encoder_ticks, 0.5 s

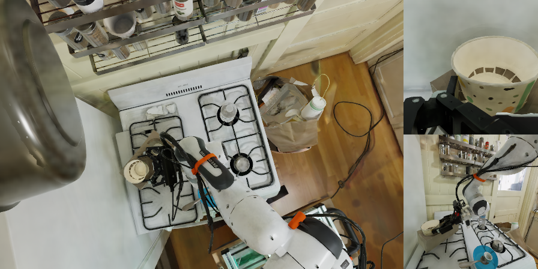R joints 18 22 5 -122 106 128 36, 559 395 162, 22 92 -34, 97 -23 0, 87. Camera 474 177 1232, 10 -5 -99, -42 -91 0
2252,2304,2100,665,3256,3505,2457,87

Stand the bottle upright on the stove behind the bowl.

2202,2194,2064,565,3179,3449,2490,87
